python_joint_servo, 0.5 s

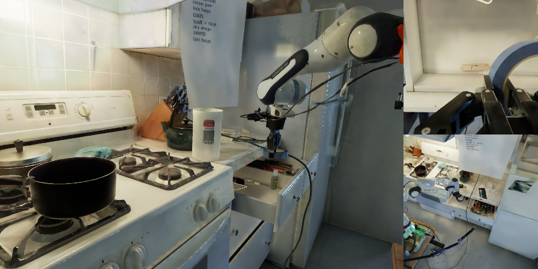R joints -19 38 -20 -88 15 123 135, 575 -407 30, 0 1 -100, 5 -100 -1, 18. Camera 248 643 317, 54 -82 -20, -83 -56 5
arm.servo_j([-0.330, 0.659, -0.356, -1.534, 0.259, 2.154, 2.352])
arm.gripper.move(0.018)

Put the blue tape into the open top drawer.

arm.servo_j([-0.361, 0.784, -0.318, -1.514, 0.293, 2.260, 2.331])
arm.gripper.move(0.000)
